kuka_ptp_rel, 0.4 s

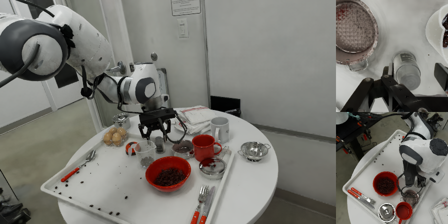R joints -8 63 13 -74 -16 134 -35, 721 22 65, -3 0 -100, -71 70 2, 58. Camera 120 -516 576, 72 55 -43, 54 -83 -14

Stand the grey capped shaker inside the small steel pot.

PTP_REL {A1 0.03, A2 0.00, A3 -0.07, A4 -0.01, A5 0.07, A6 0.04, A7 -0.05}
GRIP(59.2)
